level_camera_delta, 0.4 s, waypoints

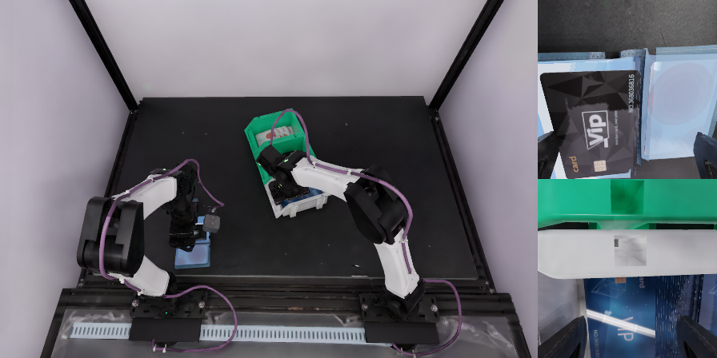R 42 929 501, 4 96 27, 94 -12 32, 56. L -253 932 367, 2 98 -18, 5 -18 -98, 86. Camera 970, -2 86 51, 100 2 0

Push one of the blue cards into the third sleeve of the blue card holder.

R493507510508498507499 L498496508503501501501
